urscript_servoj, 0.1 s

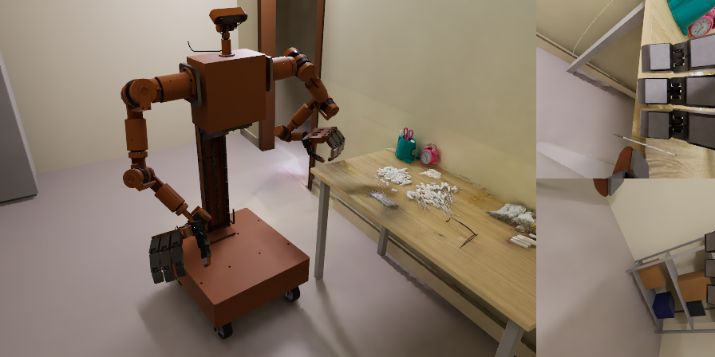R joints 109 -80 -140 -44 -98 93 150, 505 -447 16, 58 15 -80, -16 98 6, 114, tips -129 -30 147, -226 -162 111, -205 -196 107, -176 -221 95. L joints -68 -47 4 76 103 -133 51, 126 540 12, 19 12 -97, 50 84 20, 24, tips -135 66 123, -121 94 121, -96 119 121, -73 143 109. Torso joints 584. Base. Camera 1588 -908 987, -72 51 -47, 58 81 0
servoj([1.9043, -1.3902, -2.4425, -0.7741, -1.7109, 1.6291, 2.6262]) # right
rq_move(0) # right
set_thumb([-0.129, -0.030, 0.147]) # right
set_index([-0.226, -0.162, 0.111]) # right
set_middle([-0.205, -0.196, 0.107]) # right
set_ring([-0.176, -0.221, 0.095]) # right
servoj([-1.1900, -0.8116, 0.0632, 1.3223, 1.7990, -2.3150, 0.8848]) # left
rq_move(205) # left
set_thumb([-0.135, 0.066, 0.123]) # left
set_index([-0.121, 0.094, 0.121]) # left
set_middle([-0.096, 0.119, 0.121]) # left
set_ring([-0.073, 0.143, 0.109]) # left
set_torso([0.584])
set_base([0.000, 0.000, 0.0000])

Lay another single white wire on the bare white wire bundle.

set_index([-0.225, -0.162, 0.112]) # right
set_middle([-0.204, -0.195, 0.108]) # right
servoj([-1.1899, -0.8303, 0.0498, 1.2778, 1.7760, -2.3079, 0.8475]) # left
rq_move(206) # left
set_middle([-0.096, 0.118, 0.121]) # left
set_ring([-0.072, 0.142, 0.109]) # left
